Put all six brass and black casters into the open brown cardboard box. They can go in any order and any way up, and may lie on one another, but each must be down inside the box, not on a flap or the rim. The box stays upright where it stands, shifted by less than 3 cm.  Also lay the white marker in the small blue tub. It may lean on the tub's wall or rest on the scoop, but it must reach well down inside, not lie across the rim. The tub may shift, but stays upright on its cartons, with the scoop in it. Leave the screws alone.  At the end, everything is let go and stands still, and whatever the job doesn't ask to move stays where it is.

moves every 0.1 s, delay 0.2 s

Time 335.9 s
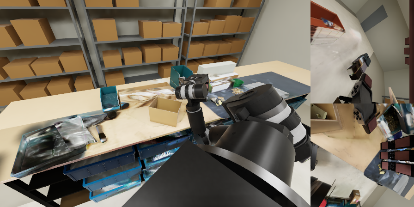C538 R573627441477560577597521513066e577643356 L350647216435534568576532556122e413654132 E456538

R568515518500497497500e592480489
R560505515500496498500e583470490
R549495513501495499500e575463492
R537489511501494499500e563459494
R526487510500494499500e551459497
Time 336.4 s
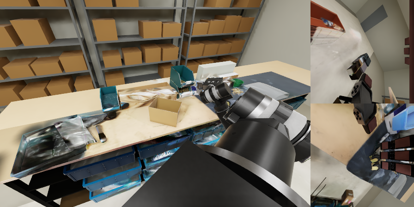C538 R606634451472559575596519520066e622634352 L350647216435534568576532556122e412654132 E456538

R516487507500495500500e537464500
R509489506500496500500e525472500
R504493503e513483501
R501497501e505494500
hold
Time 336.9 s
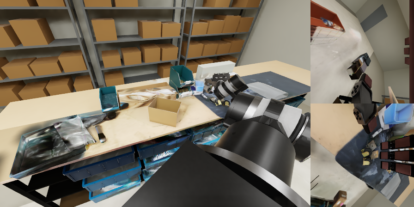C538 R613629455466559573594520528066e642618350 L350647216435534568576532556122e413654132 E456538

hold
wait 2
R502502500500499501500e502500495
R506509501500497500500e504503486
R514518501499496499500e506506476
R523522499499496500500e508507468
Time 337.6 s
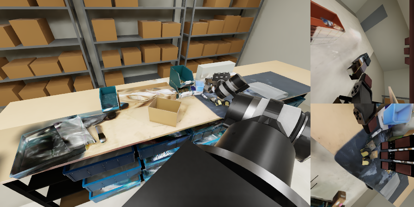C538 R614630456464559572593520531066e644617347 L350647216435534568576532556122e413654132 E456538

R533524496499497499500e510505461
R542522492499498498500e512501458
R544517490500498497500e512497460
R539512489500499497500e510495467
R526507491e505496481
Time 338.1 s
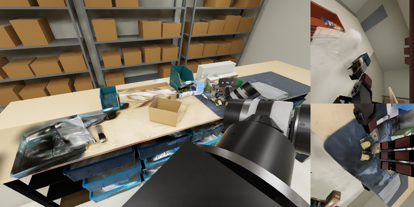C538 R632640454461560570591517537066e648619331 L350647216435534568576532556122e412654132 E456538

R511502496e502499493
R502500499
hold
hold
hold
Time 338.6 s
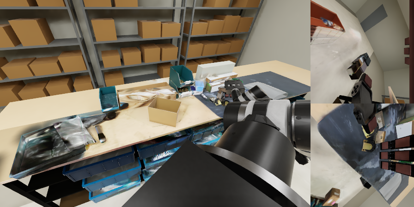C538 R639642452461561569592516537066e651618323 L350647216435534568576532556122e413654132 E456538

R504504501499499493500
R509508501498498487500
R507507501498498491500
R507508501498497491500
R509509501498497487500
R507507500498498490500
R505508500498498491500
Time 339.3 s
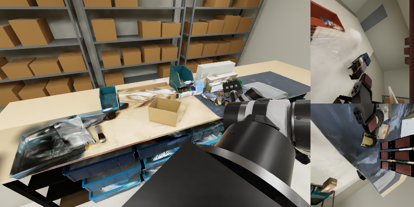C538 R643646452473571565591496541066e651617323 L350647216435534568576532556122e413654132 E456538

R507510500498498489500
R504507501499498494500
R501508500
R500511500
R500513500
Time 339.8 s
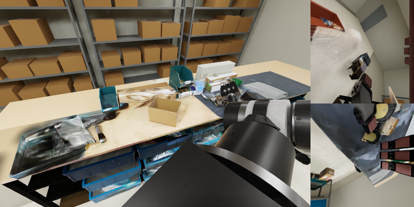C538 R646650453481575563589486544066e650618323 L350647216435534568576532556122e413654132 E456538

R500513500
R500513500
R499512500
R499507500499501500490
R500502500499501500490
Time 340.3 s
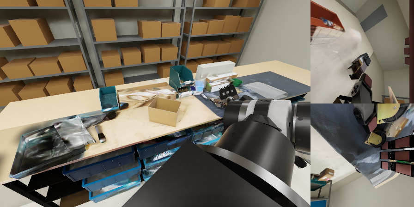C538 R646657453481575563589486544066e648622322 L350647216435534568576532556122e413654132 E456538

hold
hold
hold
hold
R500500500500499500489
R500500500500499500489
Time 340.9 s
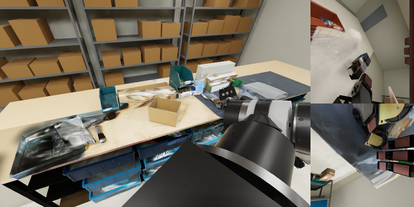C538 R646658453481576563589486543056e647623322 L350647216435534568576532556122e413654132 E456538

hold
hold
hold
hold
R499500500500500500489
R499500500500500500489
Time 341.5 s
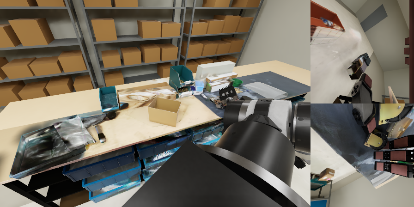C538 R646658452481576562589486544044e647622322 L350647216435534568576532556122e413654132 E456538

hold
hold
hold
hold
R500485500
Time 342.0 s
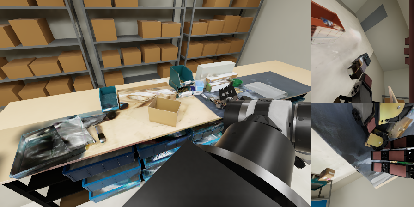C538 R646658452481576563589486544033e648621322 L350647216435534568576532556122e413654132 E456538

R500470500
R489465498502502502500
R478466495502505505500
R465468493503507508500
R456470491504508509500
R452470490504508510500
